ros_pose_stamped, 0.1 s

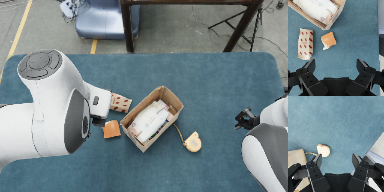R 388 -327 283, 0 0 -100, -82 -57 0, 63. L 413 154 292, 0 0 -100, -99 10 0, 85. Camera 249 -23 888, 39 3 -92, 6 -100 -1
right_pose: {position: {x: 0.3884, y: -0.3270, z: 0.2829}, orientation: {x: -0.885, y: 0.465, z: -0.002, w: 0.000}}
right_gripper: {position: 0.0631}
left_pose: {position: {x: 0.4125, y: 0.1542, z: 0.2918}, orientation: {x: -0.671, y: 0.742, z: 0.000, w: 0.001}}
left_gripper: {position: 0.0848}

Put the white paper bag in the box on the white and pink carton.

finished: true
